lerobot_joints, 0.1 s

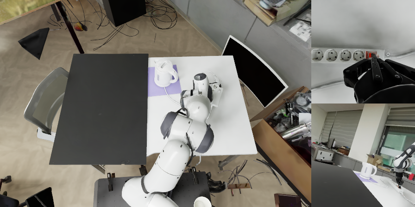R joints -35 48 5 -90 -33 133 -72, 558 -408 53, -18 -29 -94, -89 45 3, 0. Camera -34 -22 1359, 45 -3 -89, -6 -100 0
{"j1.pos": -35.4, "j2.pos": 48.4, "j3.pos": 5.1, "j4.pos": -89.9, "j5.pos": -33.3, "j6.pos": 133.3, "j7.pos": -71.9, "grip.pos": 0}

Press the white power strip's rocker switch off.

{"j1.pos": -35.1, "j2.pos": 49.1, "j3.pos": 4.3, "j4.pos": -90.9, "j5.pos": -34.4, "j6.pos": 136.2, "j7.pos": -69.7, "grip.pos": 0}
